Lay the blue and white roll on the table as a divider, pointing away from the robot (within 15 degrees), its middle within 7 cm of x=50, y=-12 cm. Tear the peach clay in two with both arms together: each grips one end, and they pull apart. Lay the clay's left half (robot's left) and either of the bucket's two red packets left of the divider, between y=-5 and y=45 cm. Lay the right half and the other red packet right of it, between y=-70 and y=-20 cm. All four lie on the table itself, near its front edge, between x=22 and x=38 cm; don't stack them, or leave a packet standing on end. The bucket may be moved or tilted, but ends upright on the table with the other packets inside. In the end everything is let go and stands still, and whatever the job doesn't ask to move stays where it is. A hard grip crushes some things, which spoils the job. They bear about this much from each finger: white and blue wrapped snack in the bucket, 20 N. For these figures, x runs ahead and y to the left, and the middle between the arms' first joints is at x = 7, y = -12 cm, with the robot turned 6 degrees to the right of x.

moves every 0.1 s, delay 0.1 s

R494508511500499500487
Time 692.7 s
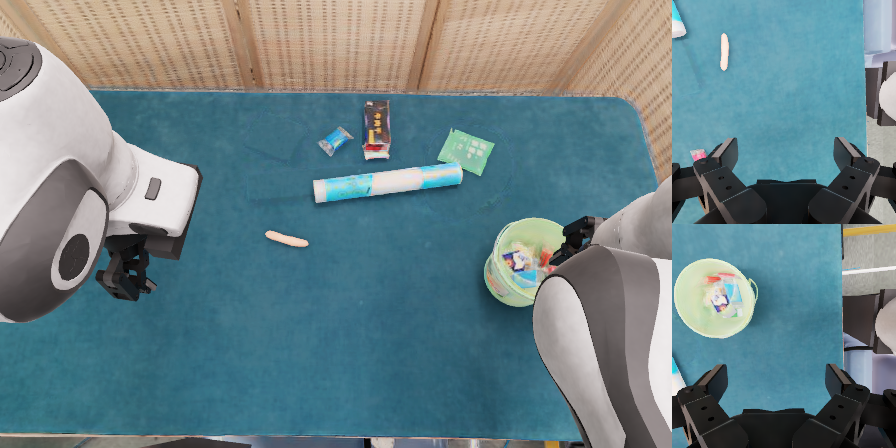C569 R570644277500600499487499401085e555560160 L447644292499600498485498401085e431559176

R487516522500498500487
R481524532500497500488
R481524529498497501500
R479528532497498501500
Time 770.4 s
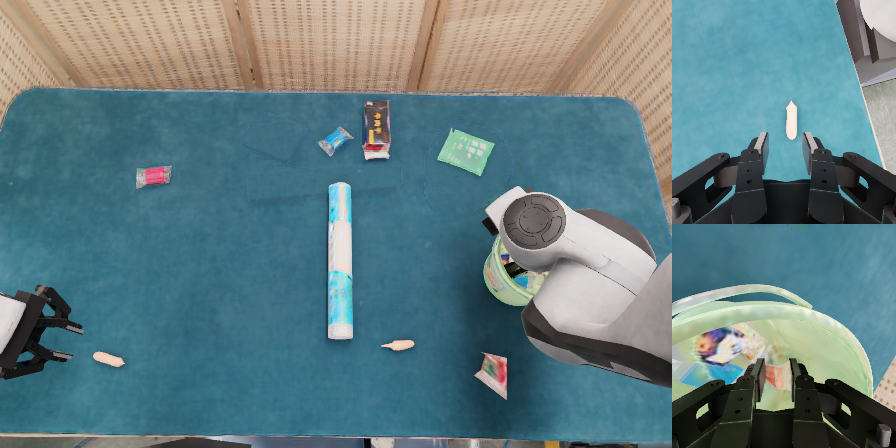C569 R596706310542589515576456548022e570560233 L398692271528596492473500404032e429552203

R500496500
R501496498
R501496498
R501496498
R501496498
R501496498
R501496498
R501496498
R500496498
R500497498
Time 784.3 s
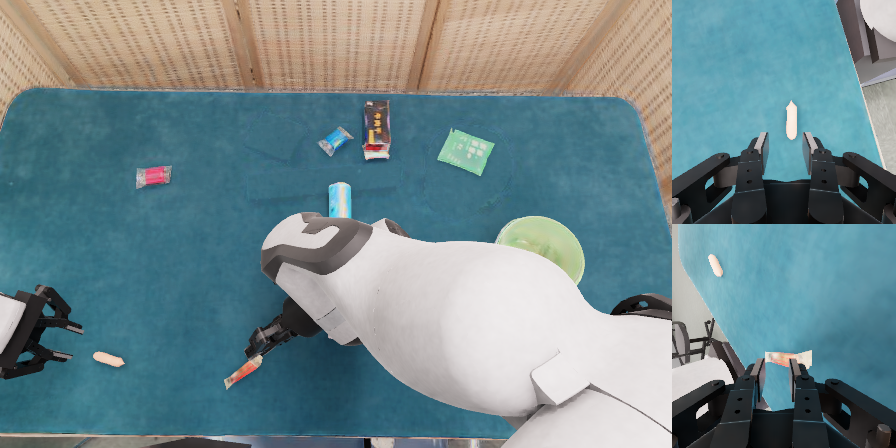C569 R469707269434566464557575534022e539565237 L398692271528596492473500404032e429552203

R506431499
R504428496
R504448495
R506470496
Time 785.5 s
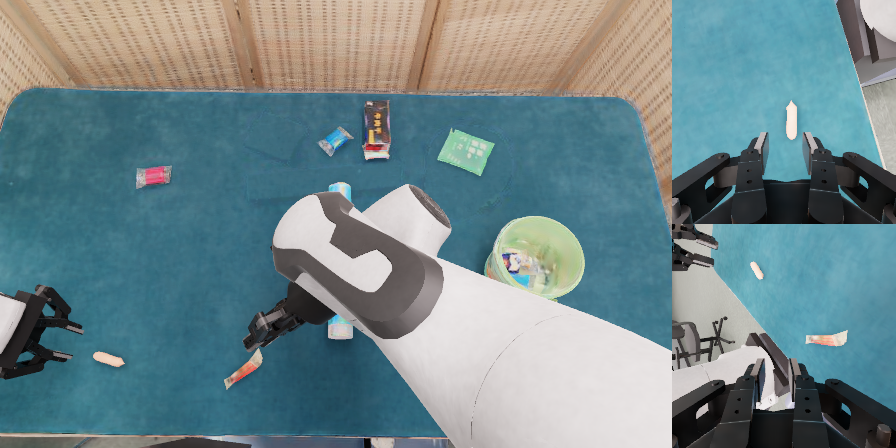C569 R473681269434566464557575533022e549554217 L398692271528596492473500404032e429552203

R496501502
R496499503
R497499502
R498499501
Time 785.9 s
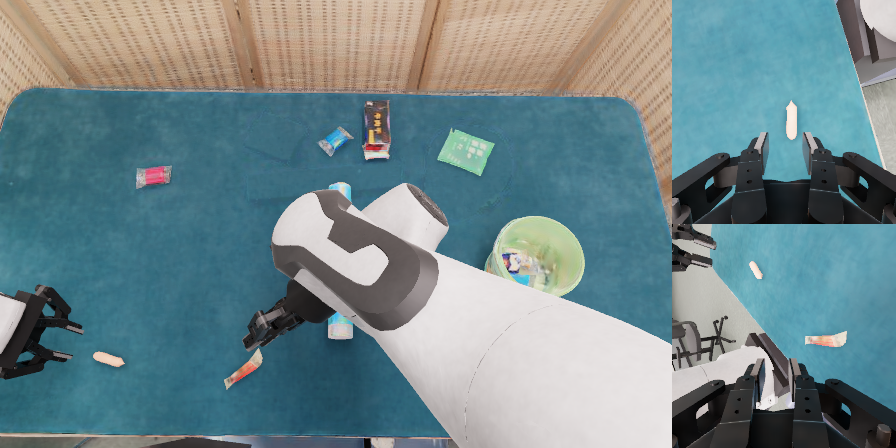C569 R473681270434566463557575532022e548555218 L398692271528596492473500404032e429552203

hold
hold
hold
hold
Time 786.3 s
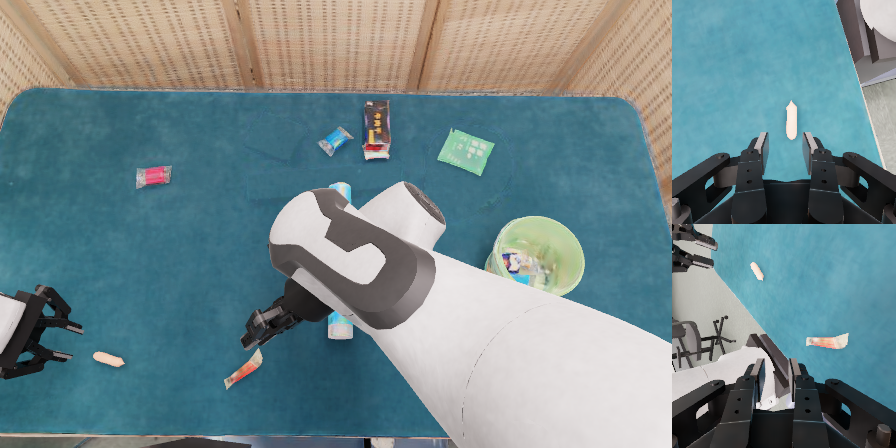C569 R472681270434566463557576532022e548555218 L398692271528596492473500404032e429552203

hold
hold
hold
hold
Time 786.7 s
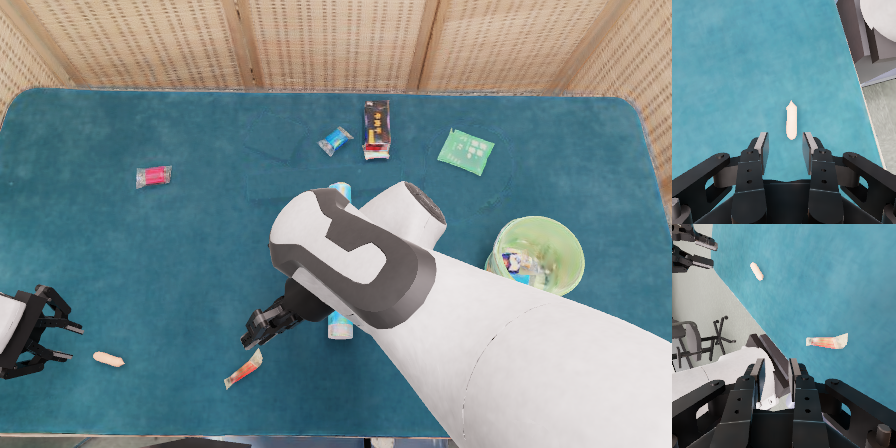C569 R472681270434566463557576532022e548555218 L398692271528596492473500404032e429552203

hold
hold
hold
hold
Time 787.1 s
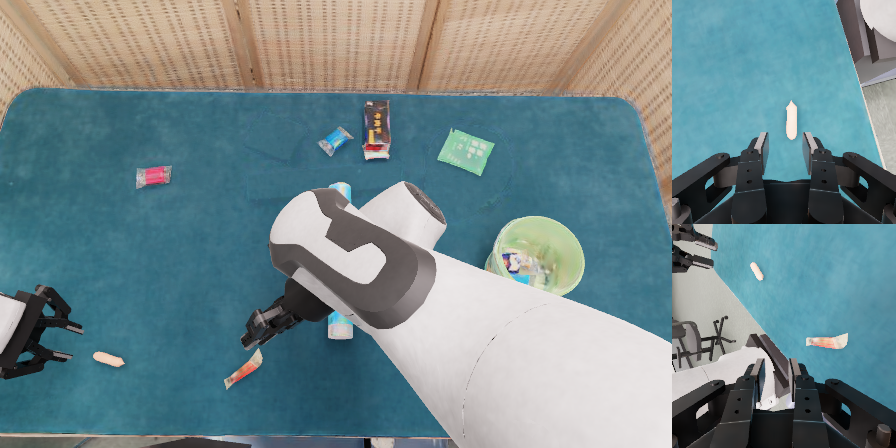C569 R472681270434566463557576532022e548555218 L398692271528596492473500404032e429552203

hold
hold
hold
hold
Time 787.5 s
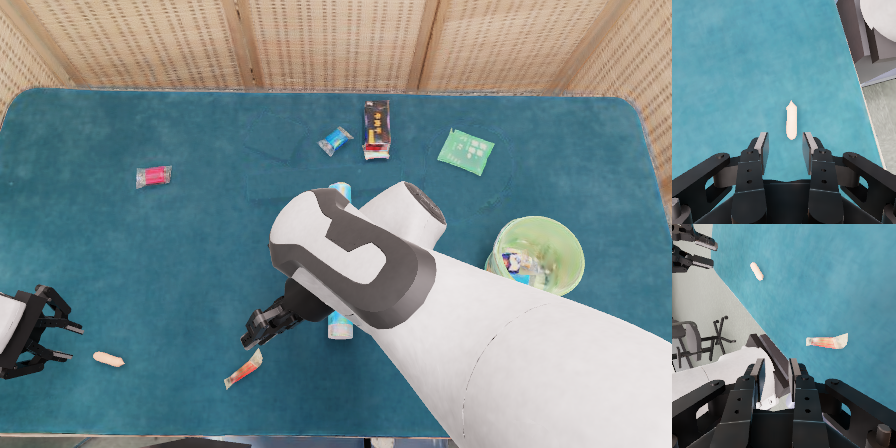C569 R472681270434566463557576532022e548555218 L398692271528596492473500404032e429552203

done
